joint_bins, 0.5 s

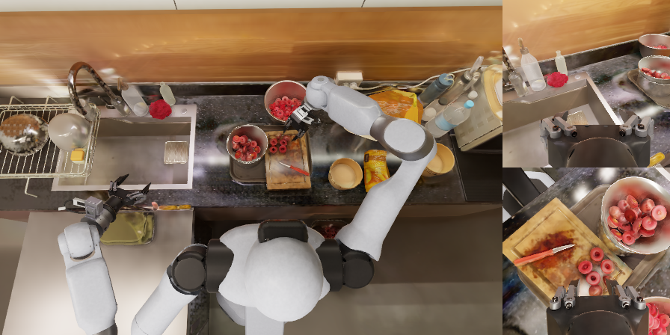R joints -126 -64 73 78 41 18 -63, 514 -115 128, -11 27 -96, 70 70 11, 46. L joints 134 -52 -112 -122 -51 33 49, 300 460 245, 76 -29 -58, -37 -93 -2, 90. Camera 14 58 1235, 31 -1 -95, -2 -100 0

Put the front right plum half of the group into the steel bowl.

124 125 126 137 104 142 143 135 128 128 128 128 128 128 128 255
